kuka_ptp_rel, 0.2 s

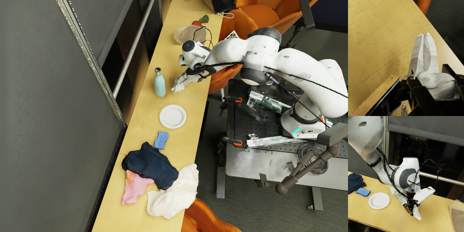R joints 5 58 -31 -100 14 146 -77, 539 -320 140, -20 -27 -94, -77 64 -2, 39. Camera 520 635 1394, 9 -44 -89, -99 -17 -1

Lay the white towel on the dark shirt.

PTP_REL {A1 6.33, A2 -2.09, A3 -0.72, A4 -3.37, A5 1.20, A6 -1.48, A7 7.43}
GRIP(0.4)
